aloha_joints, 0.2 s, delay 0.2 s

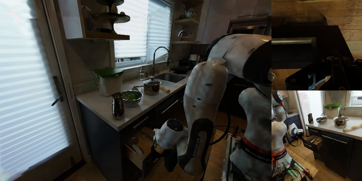R joints 57 38 -15 -145 15 196 33, 402 255 -197, 31 1 -95, 3 100 2, 0. Camera 172 651 443, 62 -69 -38, -74 -67 1
[0.993, 0.664, -0.267, -2.533, 0.256, 3.424, 0.570, 0.00]

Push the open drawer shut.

[0.995, 0.855, -0.352, -2.324, 0.278, 3.512, 0.543, 0.00]
